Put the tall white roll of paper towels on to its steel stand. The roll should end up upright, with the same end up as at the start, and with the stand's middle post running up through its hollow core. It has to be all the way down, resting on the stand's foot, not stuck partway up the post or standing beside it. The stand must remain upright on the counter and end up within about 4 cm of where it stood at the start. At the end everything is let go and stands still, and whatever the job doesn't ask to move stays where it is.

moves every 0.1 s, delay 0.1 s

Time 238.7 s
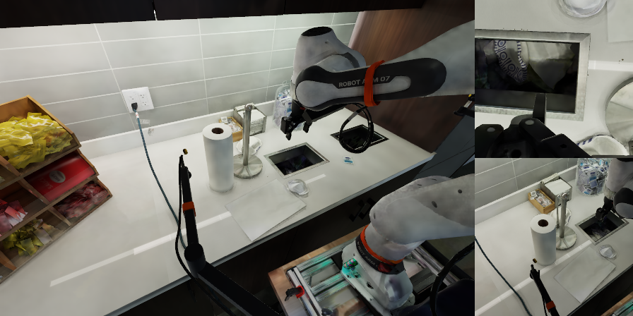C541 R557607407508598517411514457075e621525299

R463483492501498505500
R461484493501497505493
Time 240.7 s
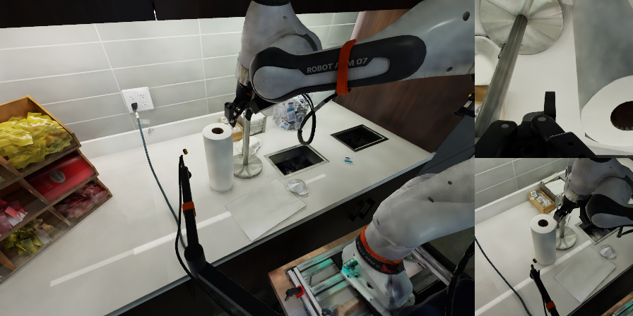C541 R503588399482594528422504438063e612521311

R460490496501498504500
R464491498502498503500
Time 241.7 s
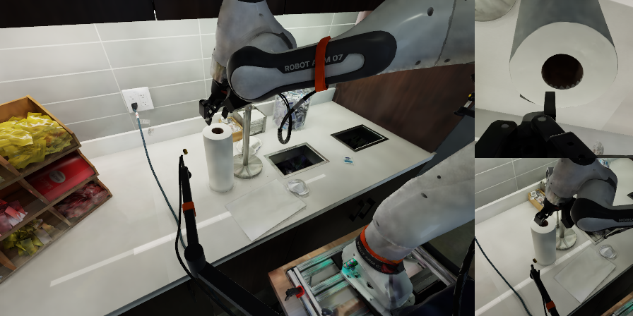C541 R484585396474592529426500433063e605521318

R485495501503499502500
R486495501
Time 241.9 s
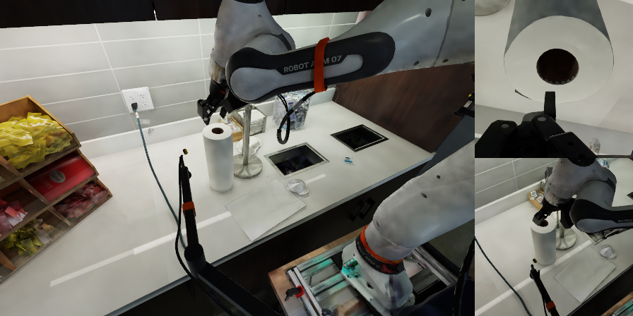C541 R482585396473592529427500432063e605521319

R489495501
R492495502
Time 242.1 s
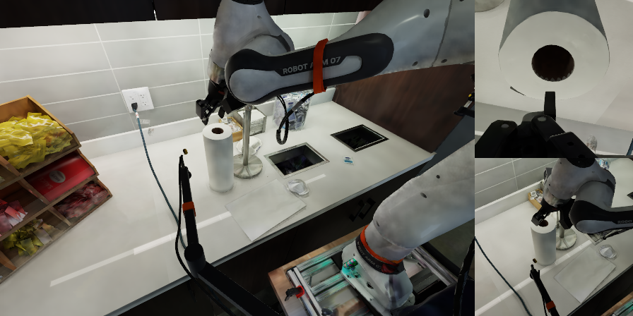C541 R481585396472591530427500432063e604521319

R493495502
R494496502
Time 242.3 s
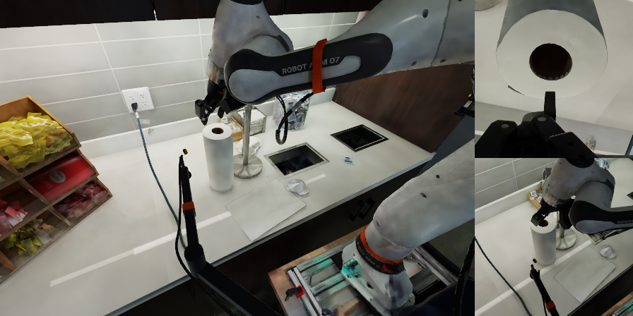C541 R481585396472591530427500431063e604521319

R494496502
R495497501
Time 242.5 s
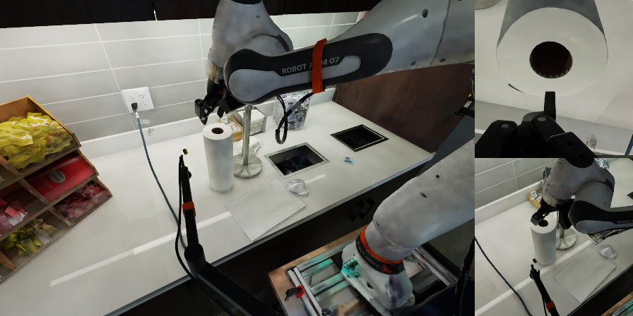C541 R480584396472591530427500432063e604521320

R496498501
R498499501
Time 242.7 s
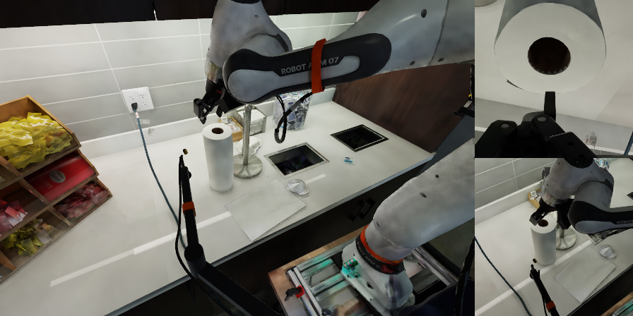C541 R479584396471591531427500432063e604521320

hold
hold
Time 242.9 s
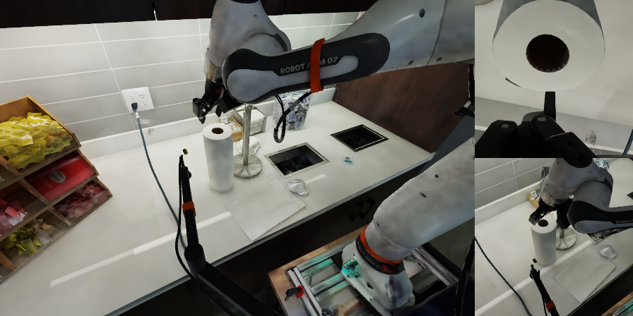C541 R479584397471591531427500432063e604521321

hold
hold
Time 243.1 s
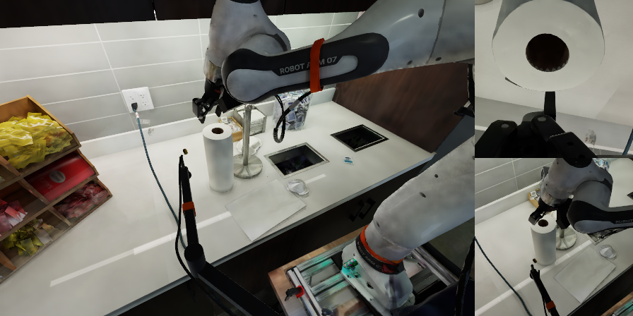C541 R479584397471591531427500432063e603521321

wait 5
R500508501
R498516503
R496527505
R495535506
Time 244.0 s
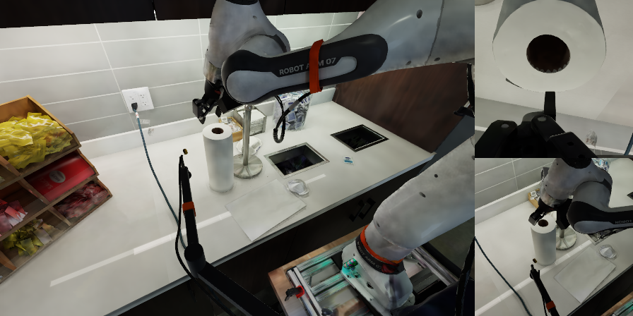C541 R479585397472591531427500432063e603521321

R495533505
R497530504
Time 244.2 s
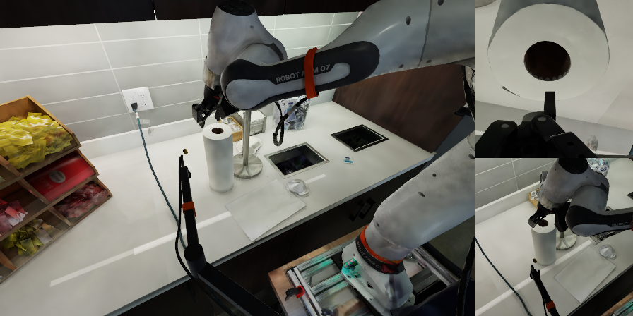C541 R478590398472591531427501432063e602521323

R499525503
R500520502
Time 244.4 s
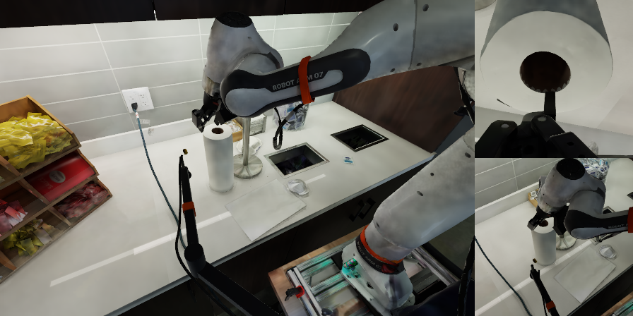C541 R477594398472591530427500432063e601521325

R502517501
R502514501
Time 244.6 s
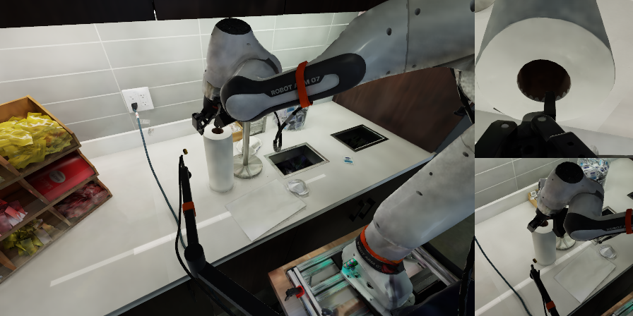C541 R476597399472591530427500432063e600521325

R503513501
R503511502
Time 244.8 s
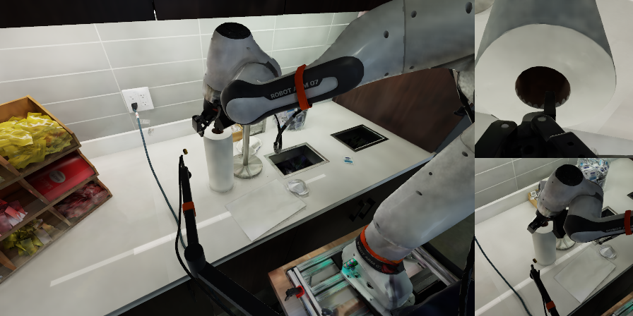C541 R476598398472591530427500432063e600521326

R503512502
R502512502
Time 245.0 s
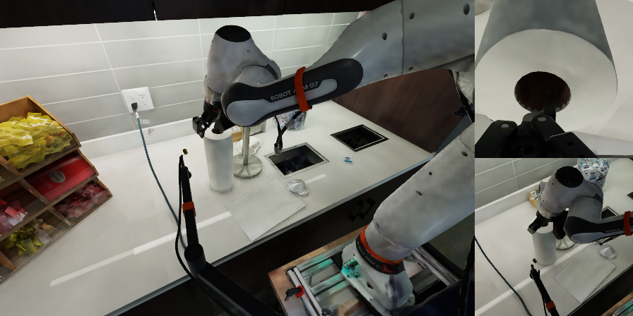C541 R476599398472591530427500432063e600521326

R502512502
R502509502500500501489
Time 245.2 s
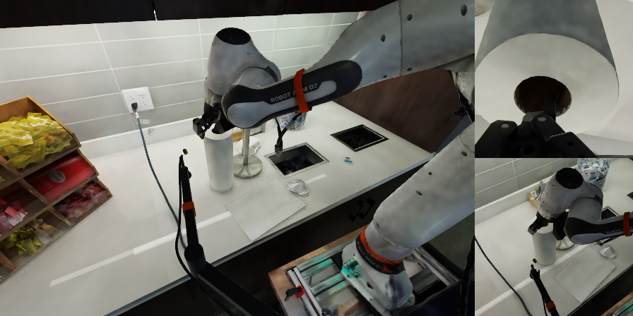C541 R476601398472591530427500432063e600521326

R503507502500500501489
R503505502500500501490
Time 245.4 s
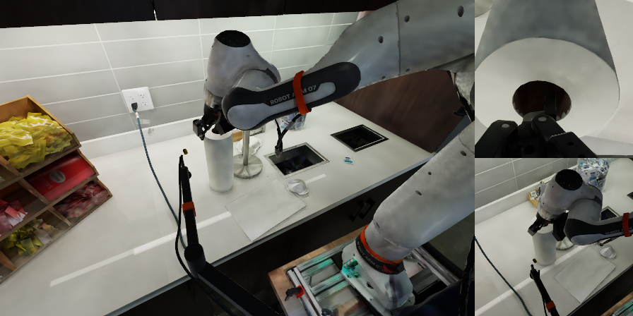C541 R476602398472591530427500432057e599521326

R503504502
R503503502
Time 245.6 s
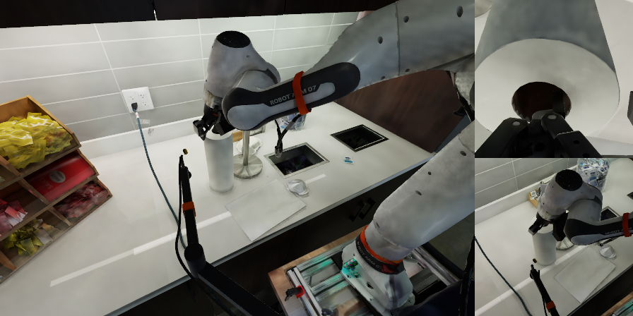C541 R476602398472591530427500432052e599521326

R503503502
R503503502
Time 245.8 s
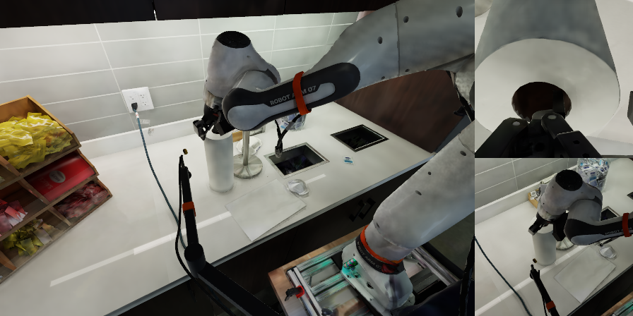C541 R476602399472591530427500432052e599521326

R503502501
R502501499
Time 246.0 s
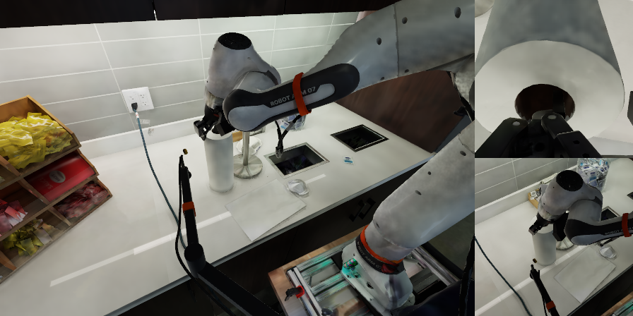C541 R477603399471591530427500432052e599521326

R501499498
R501498498500500500460
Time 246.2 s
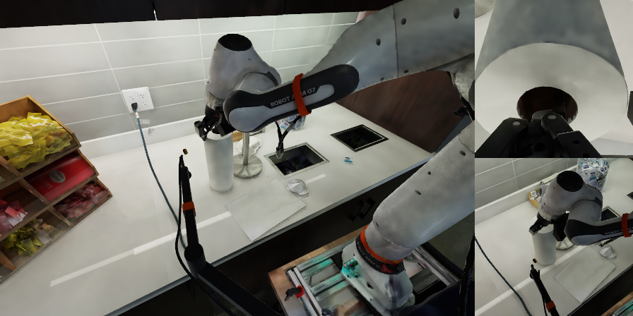C541 R477603399471591531427500432052e599521326

R501498498500500500460
R502498499500500500460
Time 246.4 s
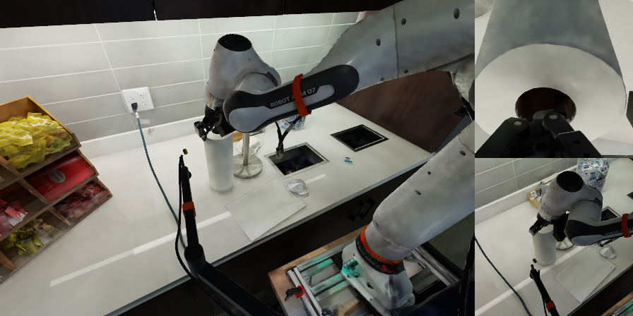C541 R477603399471591530427500432042e599521326

R502498499500500500466
R502498499500500500472
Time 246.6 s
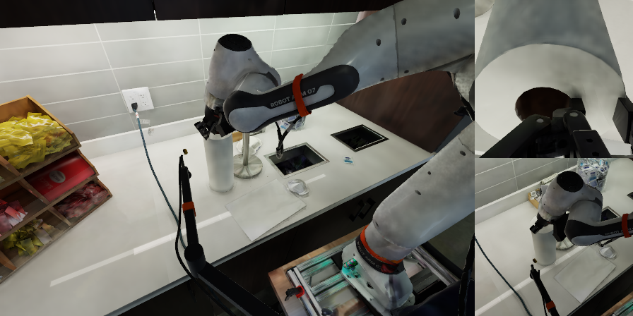C541 R477603399471591531427500432028e599521326

R502498499500500500472
R502499499500500500472
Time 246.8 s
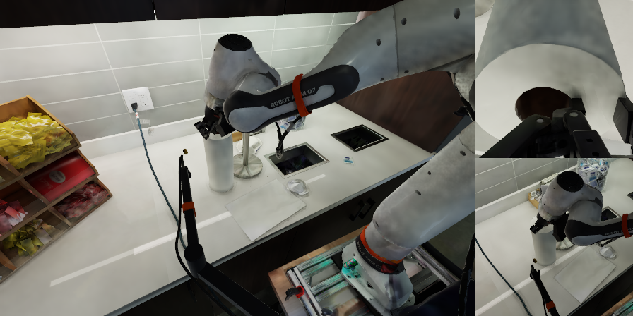C541 R477603399471591531427500432028e599521326

R502499499
R502498499
R501498500
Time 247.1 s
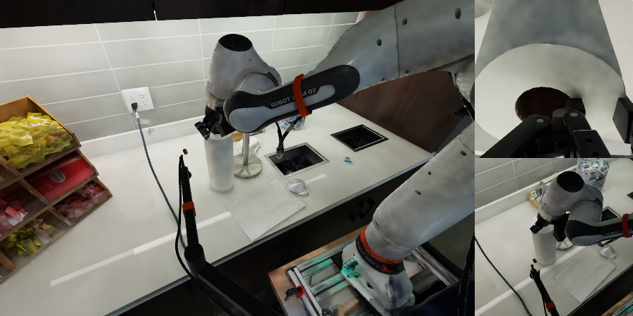C541 R477603399471591531427500432028e600521326

hold
hold
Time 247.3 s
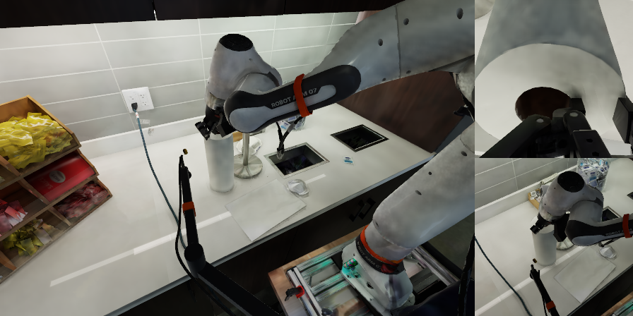C541 R477603399471591531427500432028e600521326

hold
hold
hold
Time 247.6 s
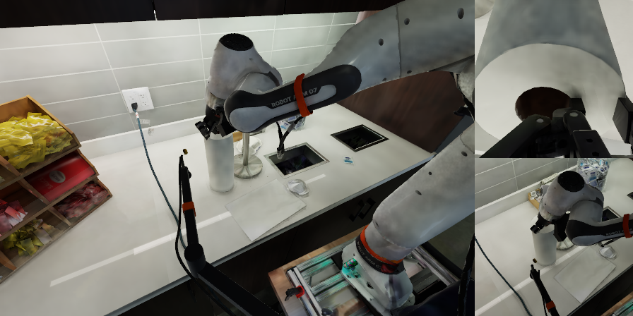C541 R477603399471591531427500432028e600521326

R500493500
R500487500
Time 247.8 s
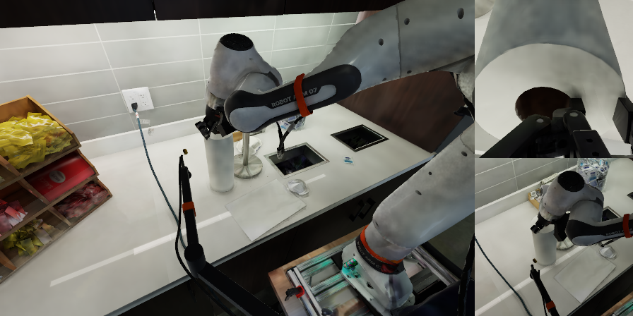C541 R477603399471591531427500432028e600521326

R500474500
R499462500
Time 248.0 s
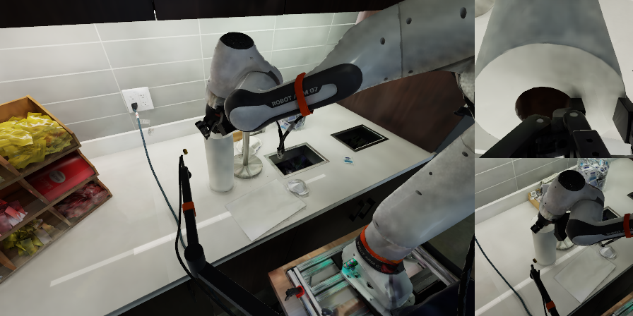C541 R477601399471591531427500432028e600521325

R498446500
R497436501
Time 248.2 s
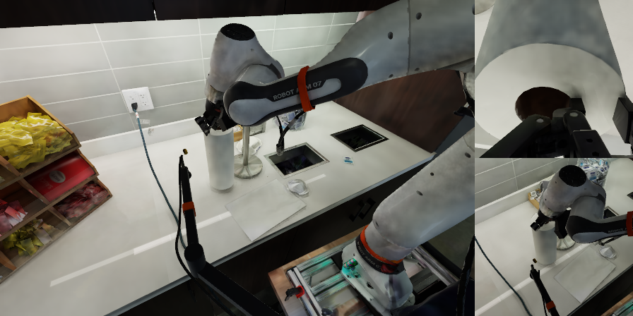C541 R478596398471591531427500432028e601521323

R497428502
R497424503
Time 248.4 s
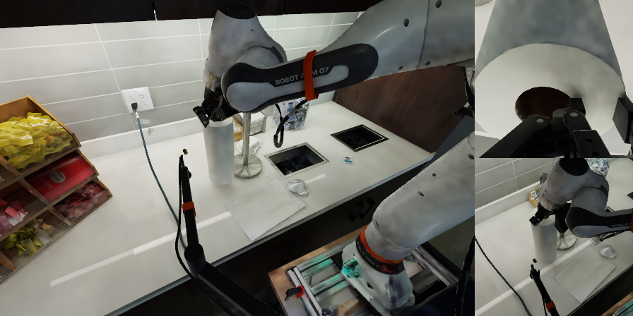C541 R478586398471590531427500432023e602521322

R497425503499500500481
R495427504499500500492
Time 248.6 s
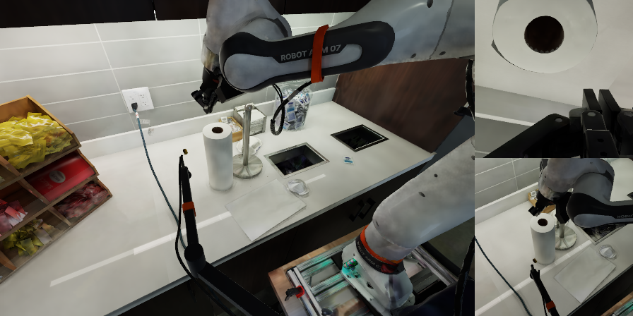C541 R478574397471590532427501432004e603521321

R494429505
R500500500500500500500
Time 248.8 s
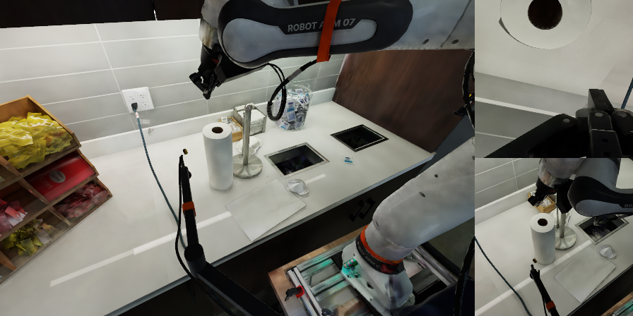C541 R478562396470590533427501431000e603521320

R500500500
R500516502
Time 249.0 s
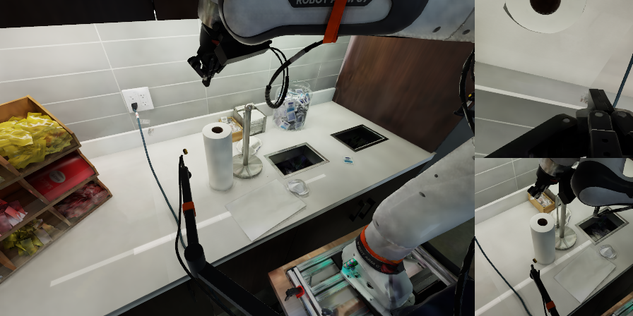C541 R479555396470589534427501431000e603521320

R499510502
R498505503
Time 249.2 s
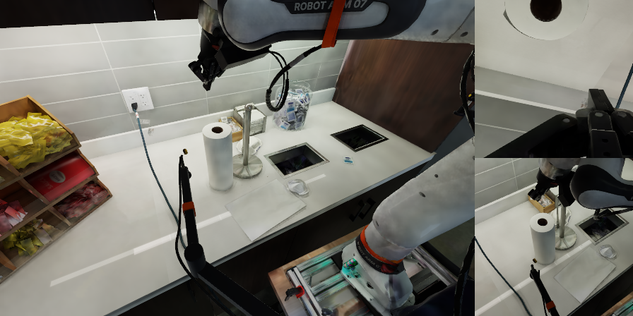C541 R479557395471590533428502431000e603521320

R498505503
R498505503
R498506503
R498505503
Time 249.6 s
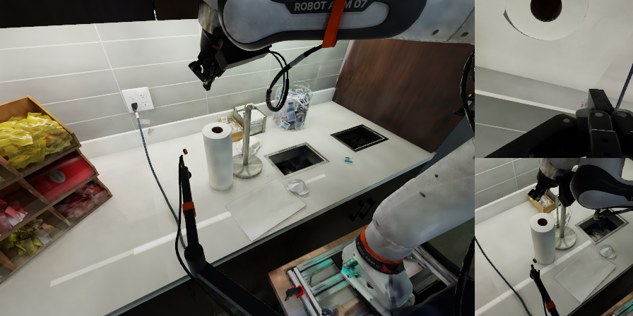C541 R479557395471590533428502431000e604521320

R498504503
R499503502
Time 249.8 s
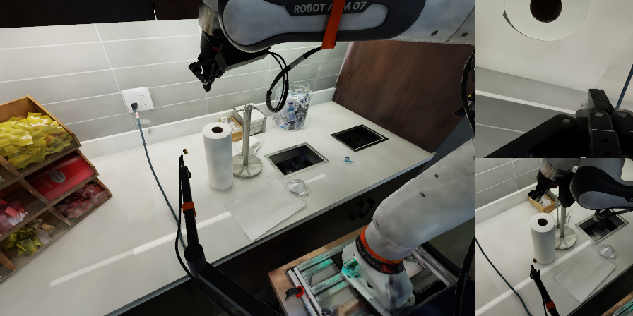C541 R479558396471590533428502431000e604521320

R498501502
R498501501
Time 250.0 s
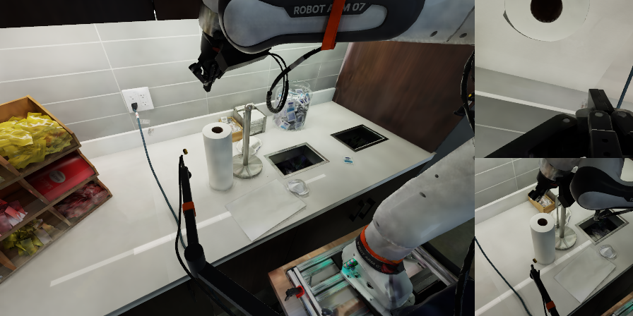C541 R479559396471590533428502431000e604521320

R498500501
R498500500
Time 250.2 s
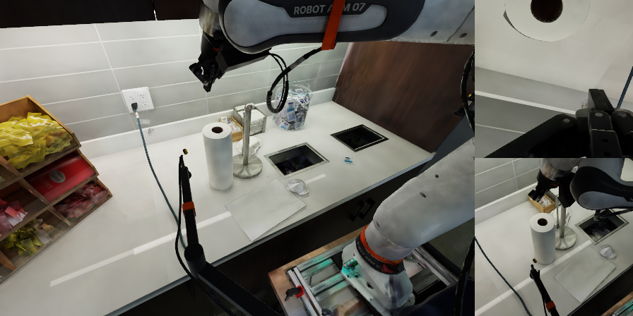C541 R479559396470590533428501431000e604521320

R498509501500501500540
R499517501499501500540
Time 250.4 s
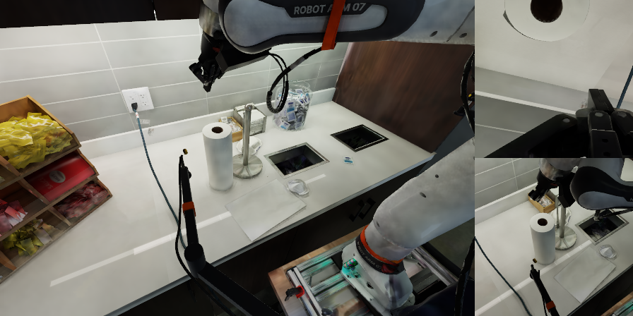C541 R479559396470590533428501431001e604521320

R500532502499501500540
R501542502499501500540
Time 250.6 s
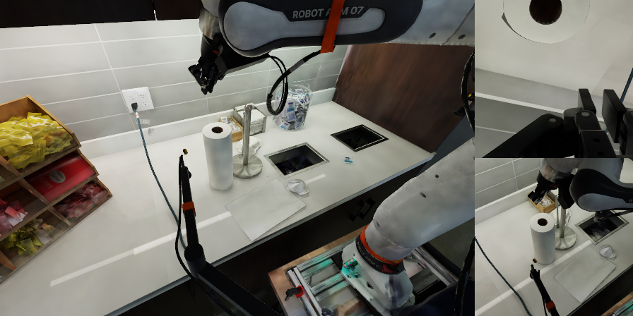C541 R479561396470590533427501431021e604521320

R502543501499501500531
R503539500499501500518
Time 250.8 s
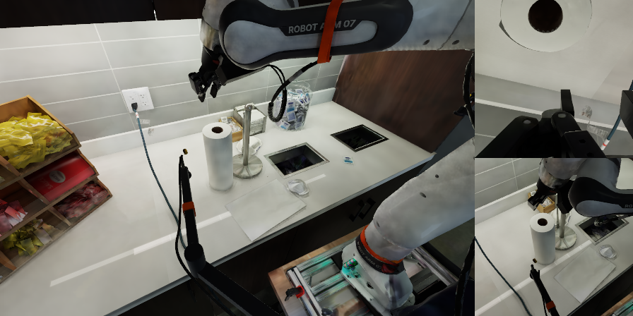C541 R478567397470590532427501431048e604521320

R504532499499501500505
R504526499
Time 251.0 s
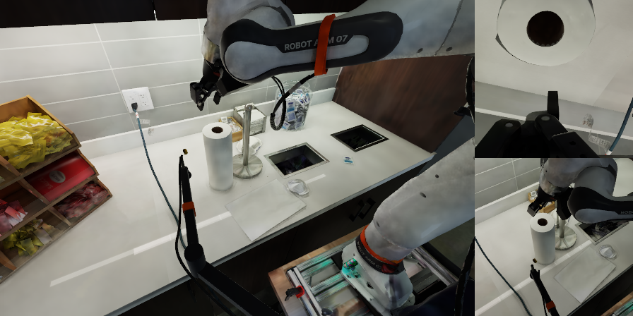C541 R479574397471590532427501431059e604521320

R503521499
R503516499
